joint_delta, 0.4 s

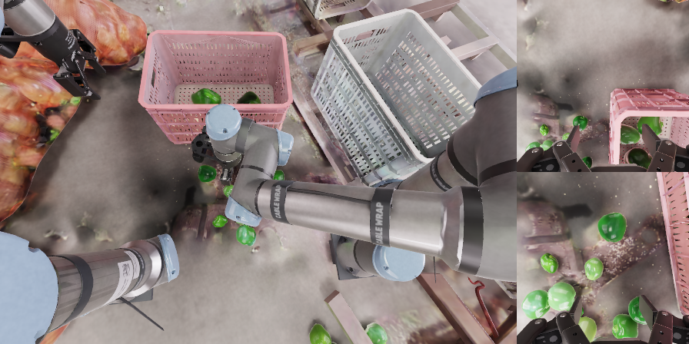R joints -22 -104 -115 -52 91 -8, 312 38 207, 0 1 -100, 97 -25 -1, 77. L joints -75 -88 -97 -86 86 -75, 495 363 422, -1 -8 -100, 100 -1 -1, 84. Camera 70 4 905, 31 -8 -95, -8 -99 6

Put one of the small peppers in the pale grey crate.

R545434446618498542501 L550536467500505545499
